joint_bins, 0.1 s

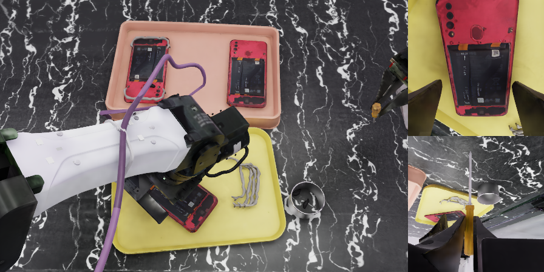R joints -8 112 105 -90 -9 48, 321 -296 156, -11 16 -98, -83 -56 0, 10. L joints -54 113 80 -66 -20 -106, 217 48 33, 19 31 -93, 77 -63 -5, 90. Camera -6 -7 710, 44 0 -90, 1 -100 0

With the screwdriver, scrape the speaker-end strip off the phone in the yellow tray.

128 128 128 128 128 128 0 124 132 132 122 121 122 255
